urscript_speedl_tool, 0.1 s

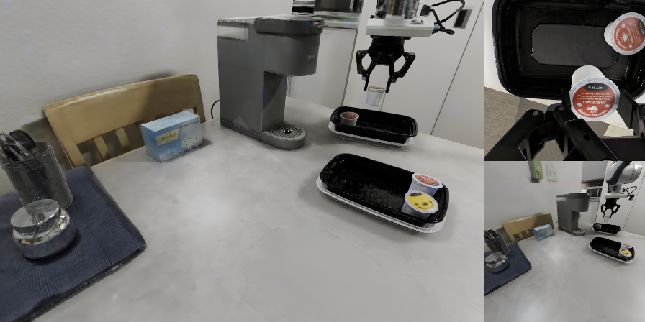R 373 228 747, 4 100 2, -92 3 40, 50. Camera 357, 0 53 85, 100 0 0

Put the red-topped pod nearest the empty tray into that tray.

speedl(in_tool([-0.003, -0.005, -0.006, 0.02, -0.03, -0.01]), a=5)
rq_move(227)
